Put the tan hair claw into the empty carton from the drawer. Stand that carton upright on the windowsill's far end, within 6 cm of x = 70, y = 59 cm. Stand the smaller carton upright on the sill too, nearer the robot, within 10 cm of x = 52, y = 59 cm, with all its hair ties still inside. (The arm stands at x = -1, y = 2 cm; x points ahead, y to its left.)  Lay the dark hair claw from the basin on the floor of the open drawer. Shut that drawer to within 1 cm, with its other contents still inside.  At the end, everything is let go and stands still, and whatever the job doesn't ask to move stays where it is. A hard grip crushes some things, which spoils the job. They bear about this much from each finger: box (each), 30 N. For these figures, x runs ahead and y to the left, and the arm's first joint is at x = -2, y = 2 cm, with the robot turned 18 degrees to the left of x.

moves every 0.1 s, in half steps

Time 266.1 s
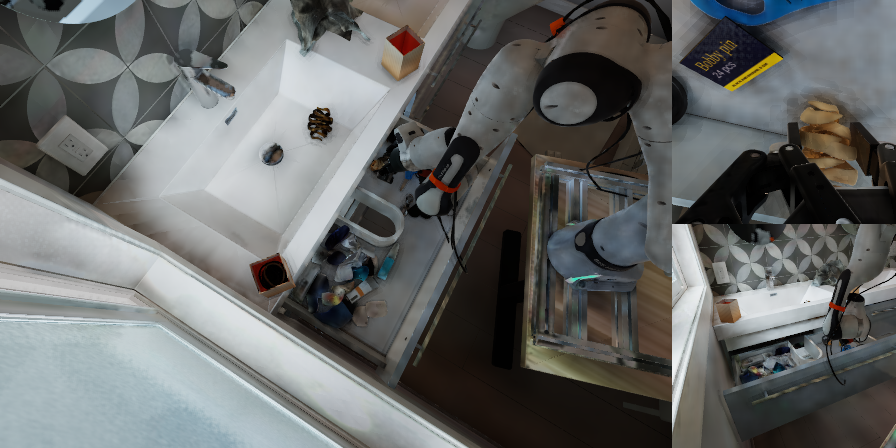C572 R536750379460587528467514407042e597603345

hold
hold
hold
hold
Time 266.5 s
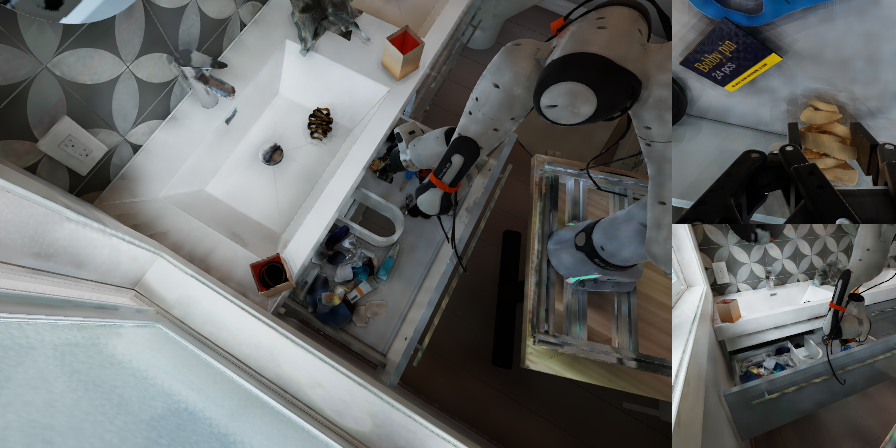C572 R536750379460587527466514407042e597603345

hold
hold
hold
hold
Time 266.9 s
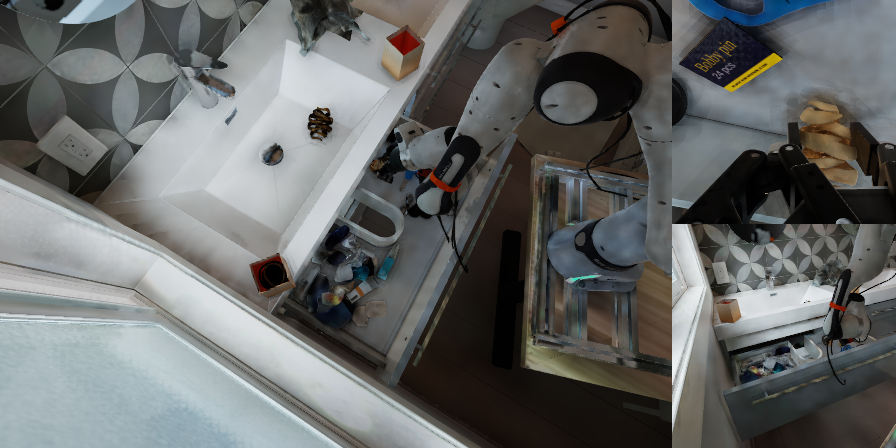C572 R536750379460588527466513407042e597603345

hold
hold
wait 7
R516468487
R530436478
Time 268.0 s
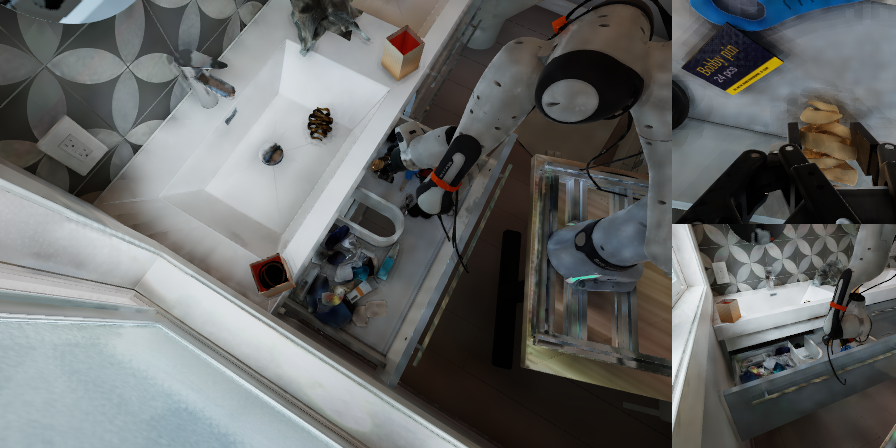C572 R537750379460588527466513407042e598603346

R542406469
R543378468
R530396478
R517424485
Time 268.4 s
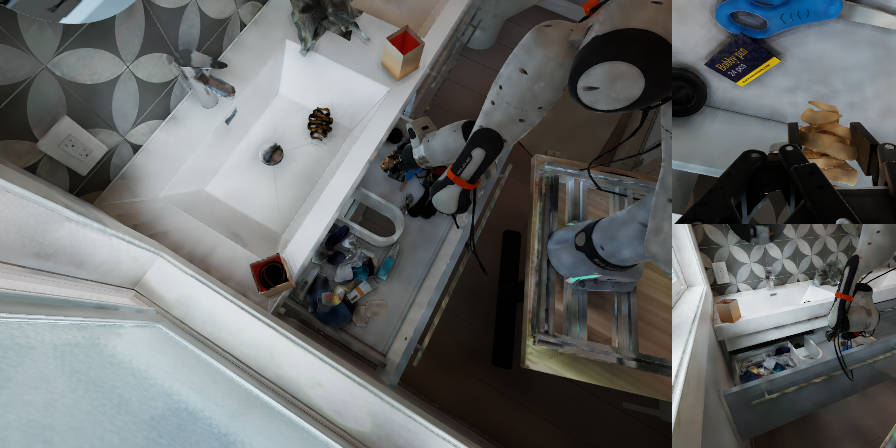C572 R543738374461588526467513406042e603592342

R506454492
R498474496
R493484499
R489486504
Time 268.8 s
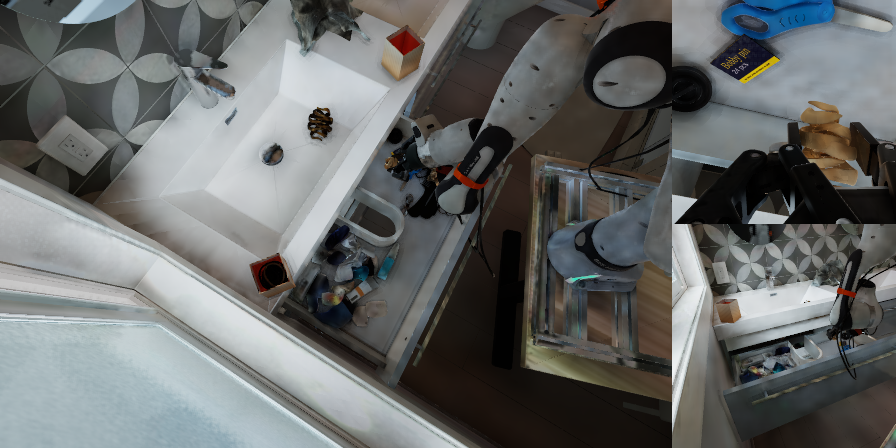C572 R545736373461588526467513406042e604588341

R489486504
R491486505
R493490502
R496496502
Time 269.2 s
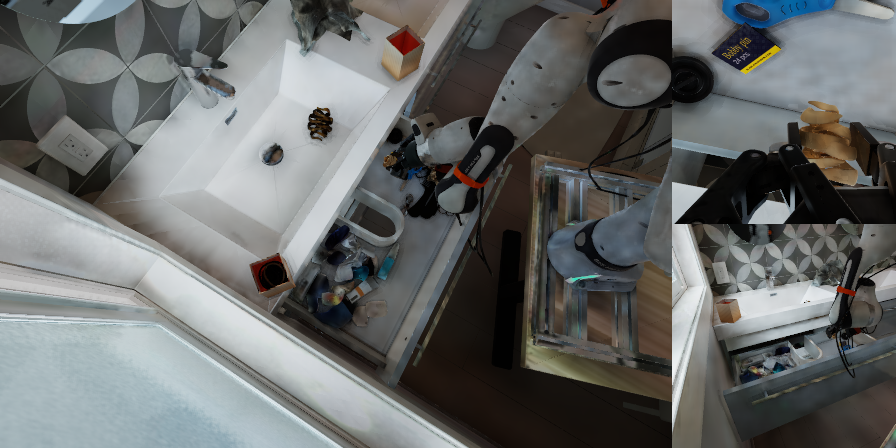C572 R544734374460588527467513407042e605587341

hold
hold
hold
R526466483494500488490
R553428468486500479490
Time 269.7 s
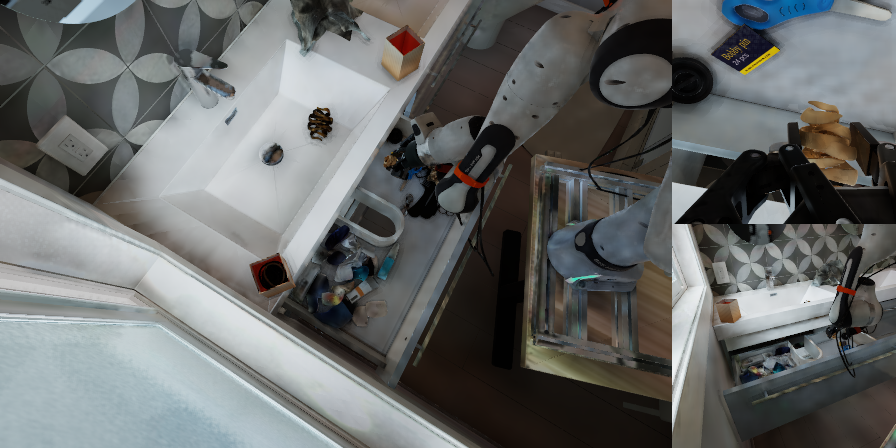C572 R545733373462589525467512406042e607584339

R572388460482500471490
R583354459480500467490
R566378468489500476490
R560370482491498480490
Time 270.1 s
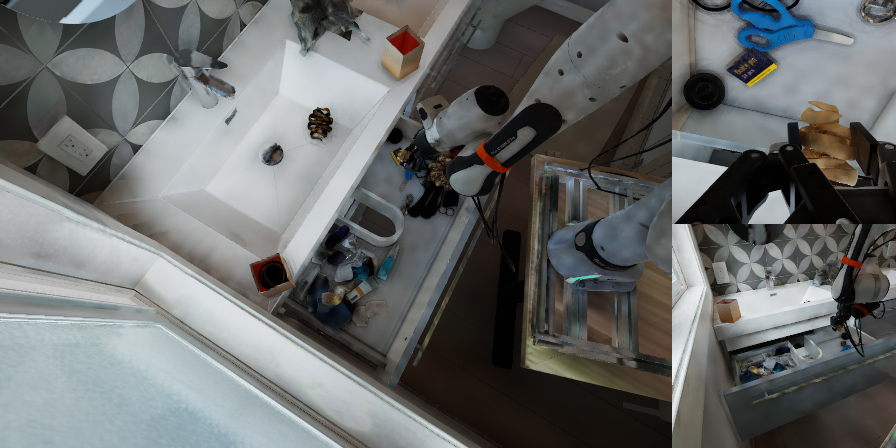C572 R553717369474595517469508405042e619567326

R557370492492496481490
R548362517494492482490
R537348537498488486490
R526342551500486490490
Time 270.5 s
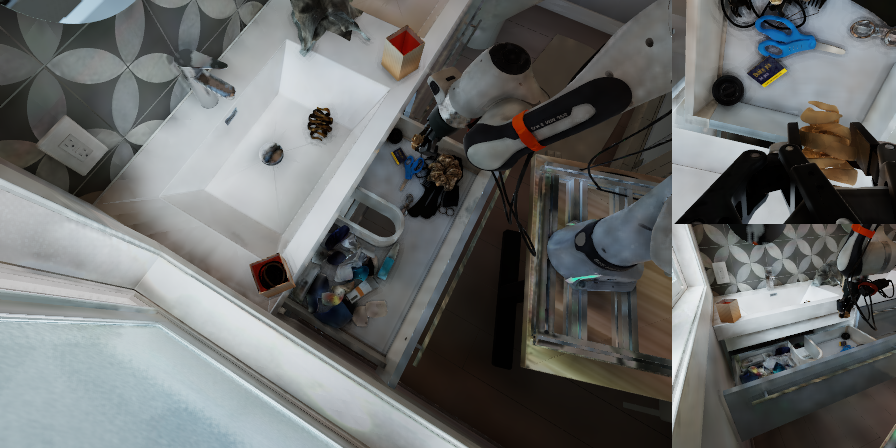C572 R559698371482598513472507404042e635557314

R520342559502484491490
R512346566502484491490
R510350571502482491490
R500364587500484490490
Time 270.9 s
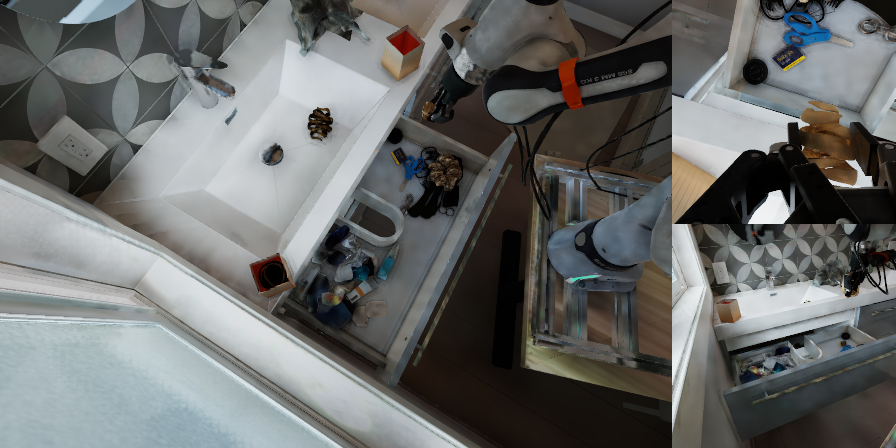C572 R561675379485598511477508403042e648553306

R492374603499484489490
R477410609497486488490
R466440614496490486490
R456468613494492485490
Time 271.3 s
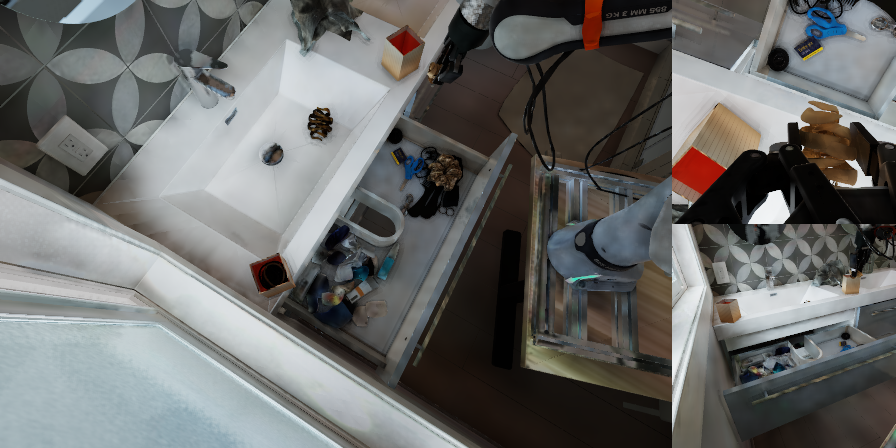C572 R560659391488599509481507402042e648553307

R458494592496492486490
R453506595494492488490
R449508597491494488490
R447504603491494488490
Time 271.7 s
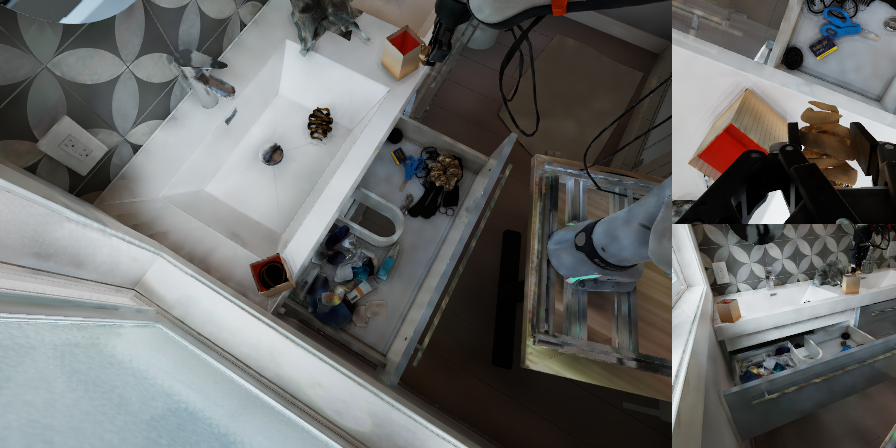C572 R556657402494600506483505402042e640556315

R450502593492496491490
R449504584492496494490
R452506574492496494490
R457506568494494495490
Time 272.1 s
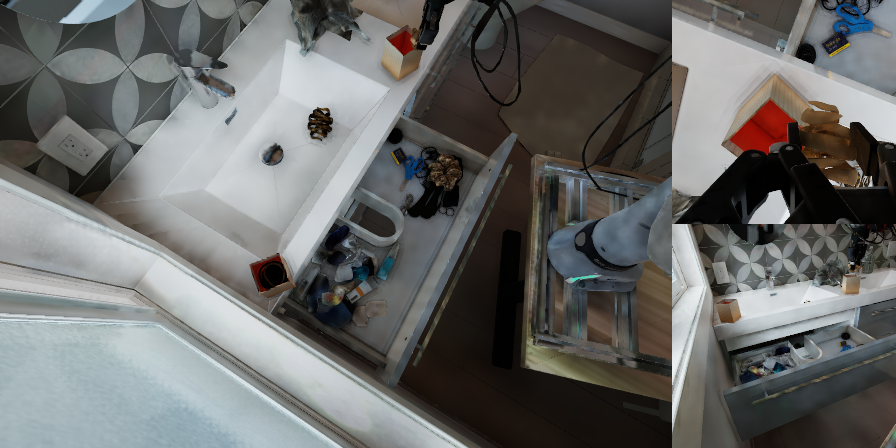C572 R552656411498600504483503402042e632560322

R463506553494494498490
R468508546494494498490
R472508542496496499490
R472506539496496499490
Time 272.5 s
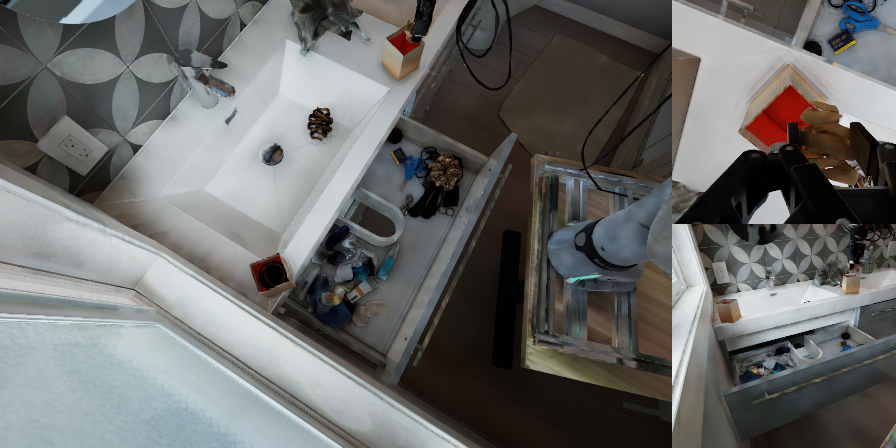C572 R550656415499600502483502401042e628563326

R473508537496496499490
R473508537496496499490
R474510536496494499490
R474510536496494499490
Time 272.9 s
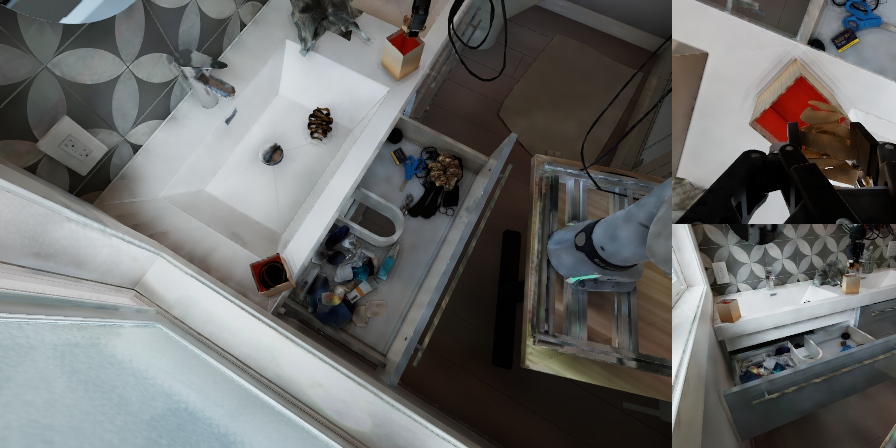C572 R548655419500600501483501401042e625565328

R478510531496494499490
R479512527
R481512521
R484512518
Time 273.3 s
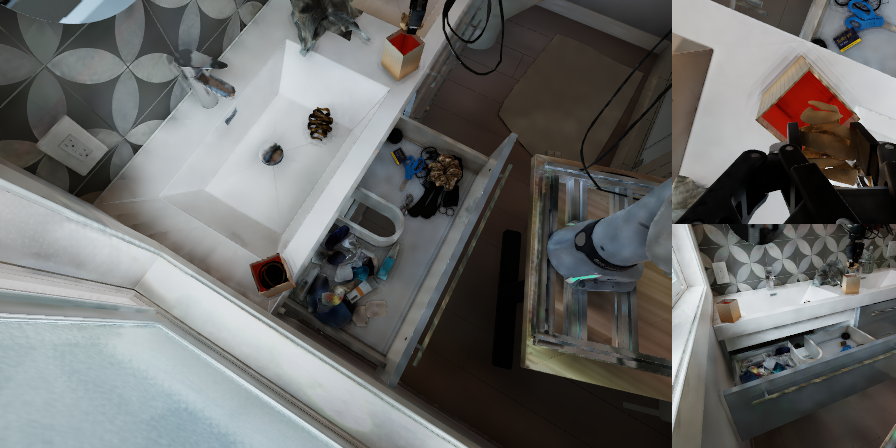C572 R547655420501600501483501401042e623567330

R485512516
R485512516
R486510514
R491508511
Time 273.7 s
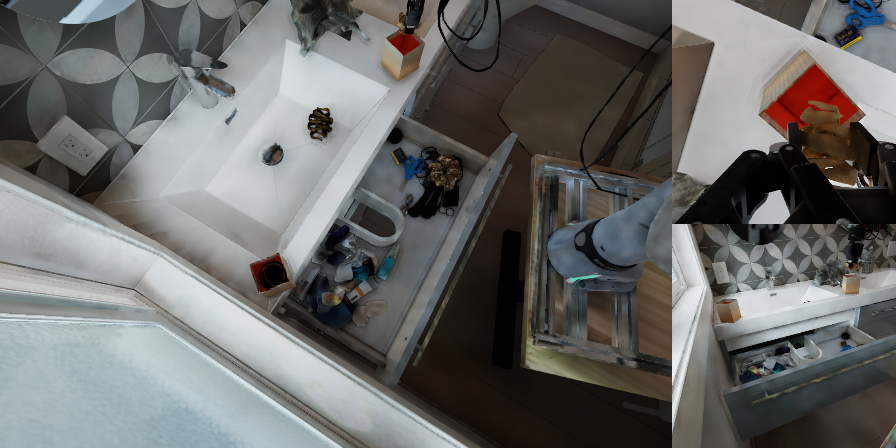C572 R546656421501600500485500401042e622568331

R495504506
hold
hold
R502496497
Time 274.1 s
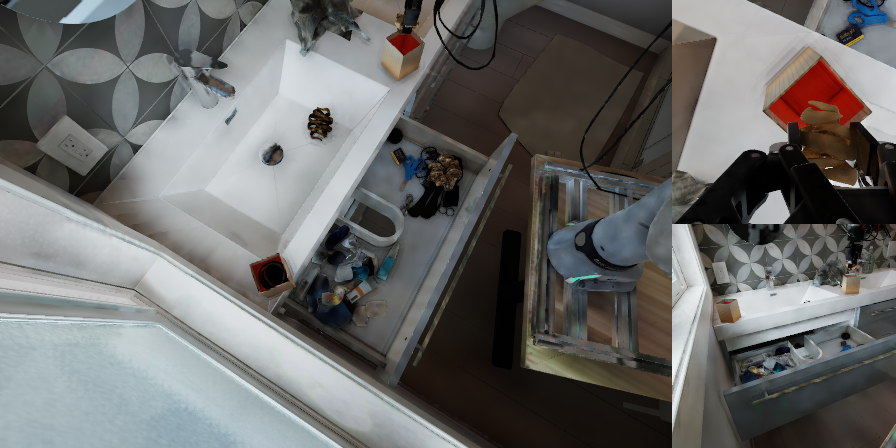C572 R545657423501600499485500401042e621569333

R502498497
R504498495
R504498495
R504498495
R504498495
R504498495
R504498495
R505510494500502500490
R505522494
R505542494
R502558497
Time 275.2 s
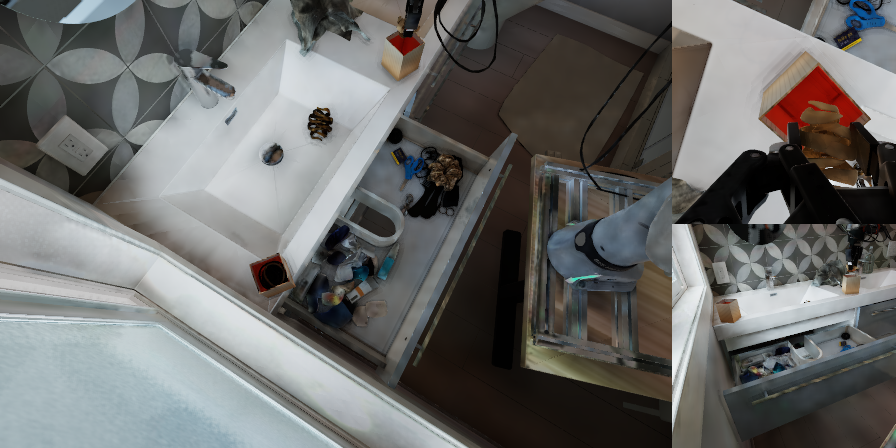C572 R546659422502600498485499401042e621569333

R500566500
R496566502
R493560505
R489544507
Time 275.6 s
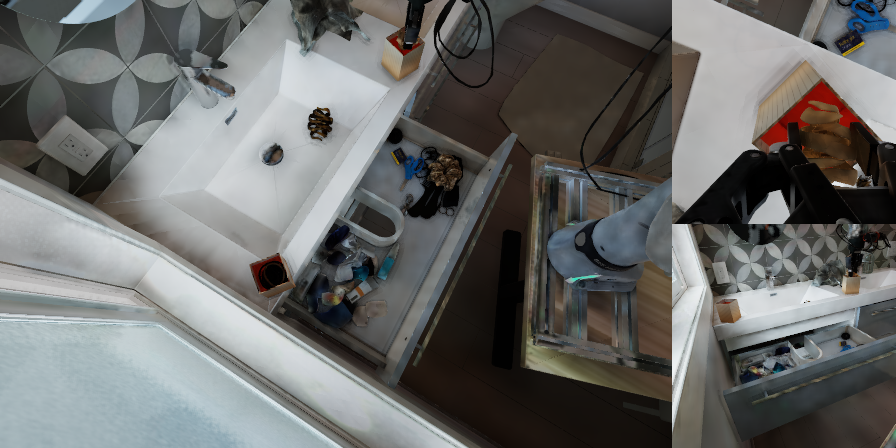C572 R547667421502600498484498401042e621569333

R488536509
R487532507
R487530507
R487532507
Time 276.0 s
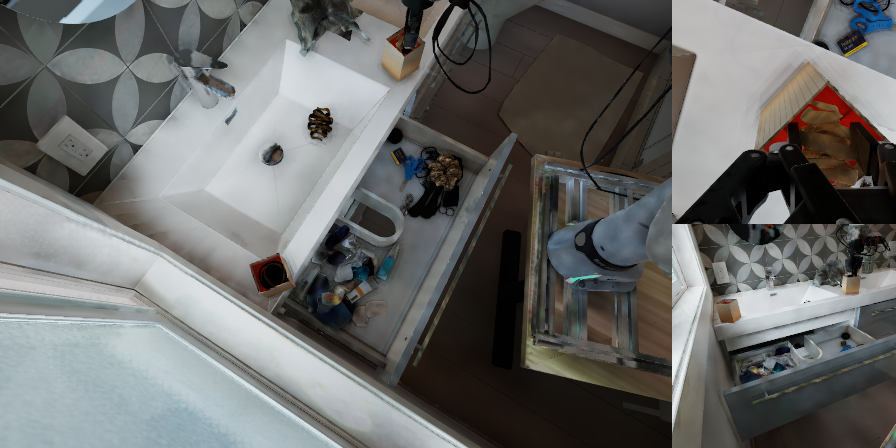C572 R547670421502600498484498401042e620570333

R487532507
R487532507
R487530507
R487524507
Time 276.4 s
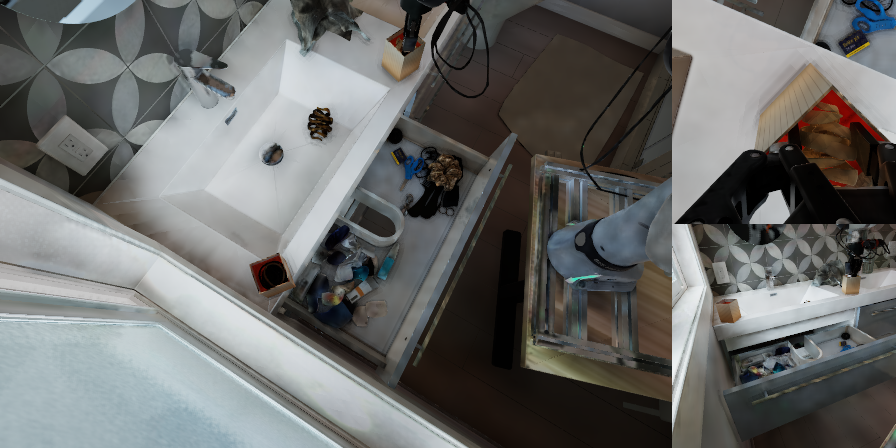C572 R547673421502600498484498401042e619571334

R487520507
R487516507503500502514
R488514506503500502508
R488512506503500502508
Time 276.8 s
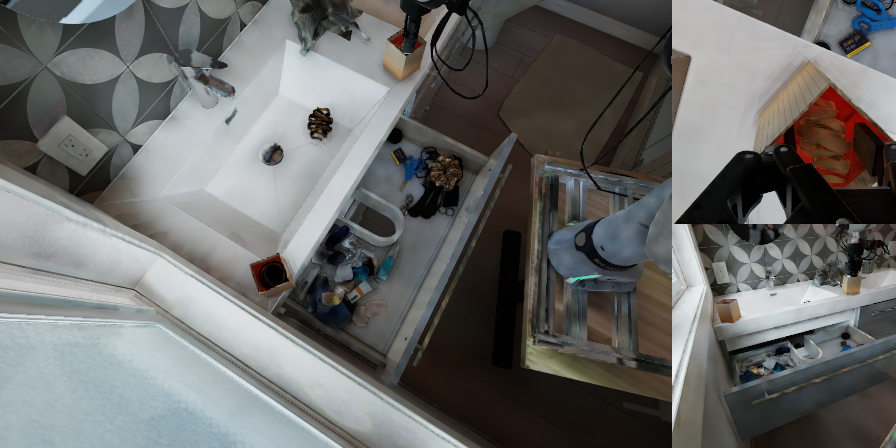C572 R547674421502600498484499401049e619571334

R488512506
R489512504
R490510503
R494506501
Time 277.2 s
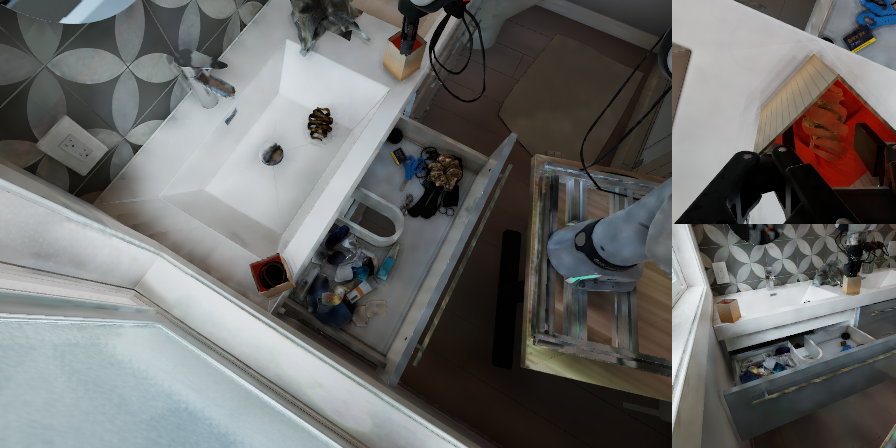C572 R546675422501600499484499401050e619571335

hold
hold
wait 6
R500470500
R500442500
